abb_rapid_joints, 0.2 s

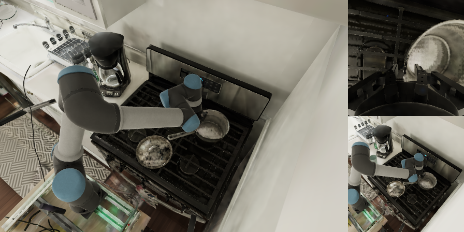R joints -212 -63 94 -126 -96 -42, 611 -249 113, 2 -14 -99, 17 -98 14, 38. Camera 16 -482 1036, 49 31 -82, 54 -84 1
MoveAbsJ [-211.5,-63.1,93.8,-126.2,-96.2,-41.6], vmax, fine, tool0;
g_MoveTo 38.3;

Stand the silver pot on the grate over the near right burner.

MoveAbsJ [-211.6,-62.8,93.9,-126.1,-96.0,-42.2], vmax, fine, tool0;
g_MoveTo 0.2;
